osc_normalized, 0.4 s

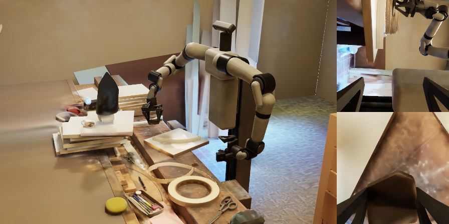R 321 -176 141, -2 22 -97, 78 -61 -16, 58. L 93 201 127, 29 -96 1, 6 3 100, 74. Camera 905 1704 913, -32 -88 -34, -94 34 0

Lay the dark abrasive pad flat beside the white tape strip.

[-0.207, 0.286, 0.003, -0.097, 0.026, 0.395, 0.61, 0.000, 0.000, 0.000, 0.000, 0.000, 0.000, -0.64]
